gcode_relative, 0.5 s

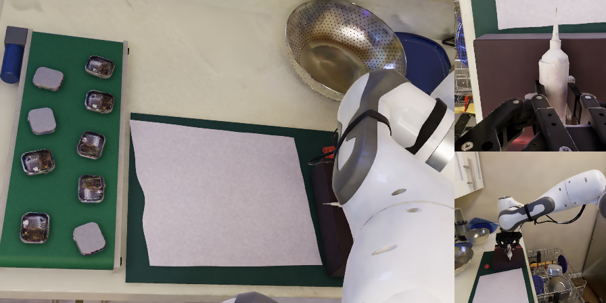R 490 -509 110, 0 -2 -100, 99 -10 0, 27. Camera 145 -9 859, 49 -30 -82, -16 -96 25

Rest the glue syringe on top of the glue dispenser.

G91 G1 X-8.8 Y-33.7 Z-18.7 A0.1 B0.0 C0.0 S0.0
